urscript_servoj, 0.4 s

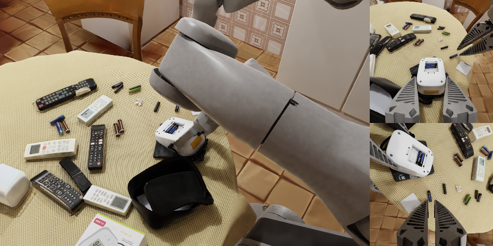R joints 19 -18 -128 -43 37 6 54, 664 -128 48, 13 22 -97, 93 31 19, 19. L joints -32 8 133 -110 -163 -29 55, 527 -7 63, 50 5 -86, 10 -99 0, 93. Camera 90 507 865, 44 -50 -75, -75 -66 0
servoj([0.3282, -0.3196, -2.2255, -0.7447, 0.6377, 0.1049, 0.9366]) # right
rq_move(214) # right
servoj([-0.5658, 0.1430, 2.3257, -1.9195, -2.8417, -0.5075, 0.9610]) # left
rq_move(58) # left

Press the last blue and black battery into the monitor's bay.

servoj([0.3302, -0.3305, -2.2332, -0.7560, 0.6255, 0.1154, 0.9173]) # right
rq_move(213) # right
rq_move(143) # left
